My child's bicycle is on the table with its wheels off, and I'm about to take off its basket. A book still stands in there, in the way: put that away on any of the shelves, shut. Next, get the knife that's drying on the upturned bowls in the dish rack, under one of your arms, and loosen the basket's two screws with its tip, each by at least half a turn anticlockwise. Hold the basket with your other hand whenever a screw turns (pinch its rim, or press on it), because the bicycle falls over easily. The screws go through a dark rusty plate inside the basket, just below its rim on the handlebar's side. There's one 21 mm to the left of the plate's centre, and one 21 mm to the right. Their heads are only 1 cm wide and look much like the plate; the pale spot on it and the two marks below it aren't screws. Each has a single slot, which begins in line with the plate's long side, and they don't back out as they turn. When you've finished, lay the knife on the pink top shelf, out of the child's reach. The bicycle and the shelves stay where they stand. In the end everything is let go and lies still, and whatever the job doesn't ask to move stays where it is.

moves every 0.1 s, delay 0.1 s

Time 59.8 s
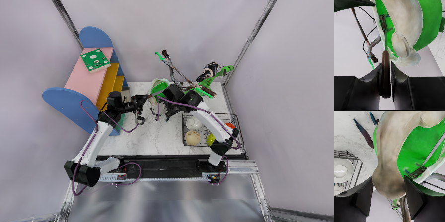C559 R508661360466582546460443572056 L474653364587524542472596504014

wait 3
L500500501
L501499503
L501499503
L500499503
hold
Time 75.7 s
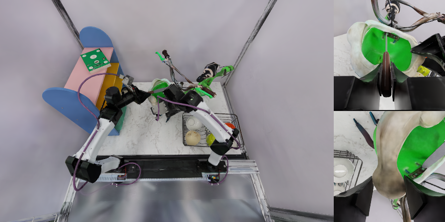C559 R508661360467582547461443572056 L475647370574506567564461434013

L499507502474492482490
L498508502473492481490
L498508501472492481490
L499510500471493481490
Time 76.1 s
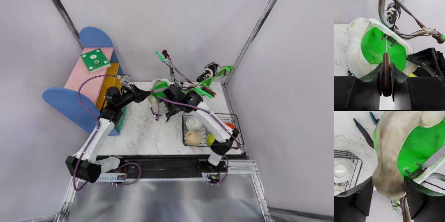C559 R508661360467582547461443572056 L474647371569507572560439448013

L499511499471494481490
L499512498471494481490
L499512498470495480490
L500512497470495480490
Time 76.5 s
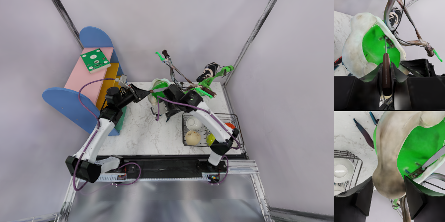C559 R508661360467582547461443572056 L473647372564510576551420468013

L500512496470495479490
L501512496470496479490
L501512495470496479490
L502511495470496479490
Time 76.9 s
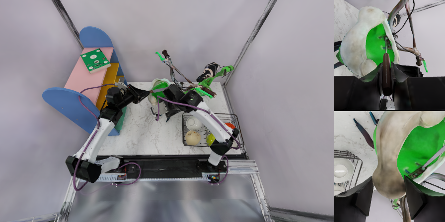C559 R508661360467582547461443572056 L472649372560516578536407491013

L502510494471496479490
L503510494471497479490
L503509493471497479490
L503508493471497478490
